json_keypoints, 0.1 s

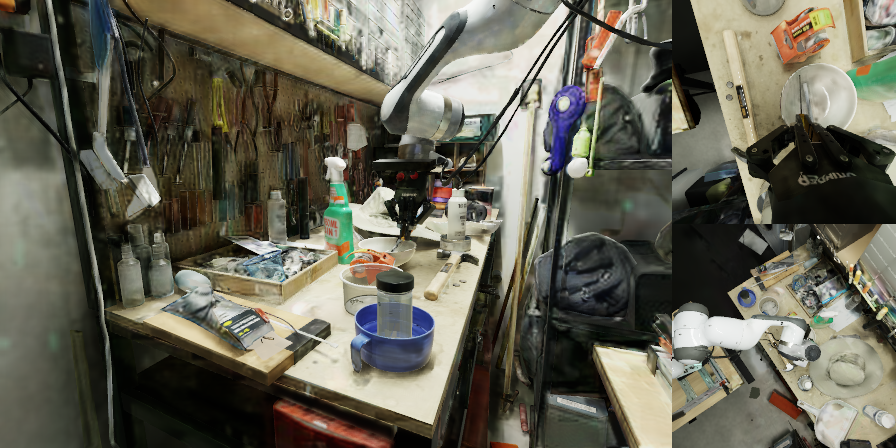R 546 -294 73, 4 23 -97, 98 -19 -1, 10. Camera 312 492 260, 47 -86 -19, -88 -48 -2
{"arm": {"points": [541.5, -321.5, 189.4, 531.3, -291.4, 72.7, 561.1, -297.2, 72.5]}}

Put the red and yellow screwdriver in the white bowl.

{"arm": {"points": [554.7, -328.7, 176.0, 549.2, -302.1, 58.7, 569.2, -305.9, 58.7]}}
